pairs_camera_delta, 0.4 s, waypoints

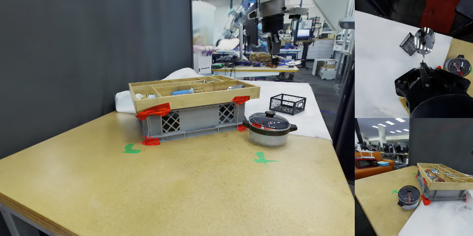R 388 -229 825, 23 90 38, -19 42 -89, 7. Camera 315, -4 -94 -35

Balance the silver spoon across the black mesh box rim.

position x=+80 y=+8 z=+43 rotation rx=+1.6 ry=+23.0 rz=+5.8 grip=-7
